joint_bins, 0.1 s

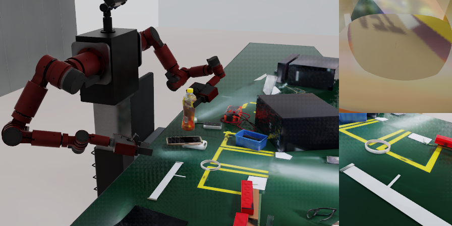R joints 68 -64 60 110 -39 -6 -139, 327 -314 138, 83 49 -27, 54 -83 14, 78. L joints -120 -79 118 -85 -92 92 72, 366 168 195, -37 -86 -35, -92 39 1, 58. Camera 943 -1741 866, -32 88 -34, 94 34 0

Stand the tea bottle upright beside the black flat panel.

158 143 104 122 143 135 138 254 127 119 135 125 139 115 118 61
